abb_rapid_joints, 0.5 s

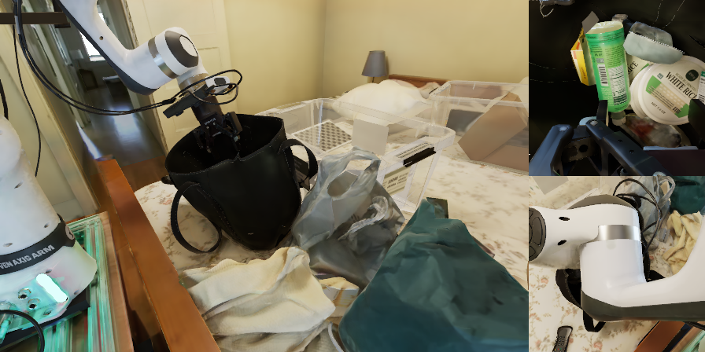R joints 24 3 -2 -141 -40 133 14, 459 84 228, 14 -46 -87, -58 67 -45, 75. Camera 195 -548 545, 45 74 -51, 84 -54 -4
MoveAbsJ [23.6,2.6,-2.0,-140.7,-39.8,132.6,13.5], vmax, fine, tool0;
g_MoveTo 74.9;

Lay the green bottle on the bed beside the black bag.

MoveAbsJ [21.1,10.5,-5.8,-141.6,-55.4,143.1,21.2], vmax, fine, tool0;
g_MoveTo 74.7;
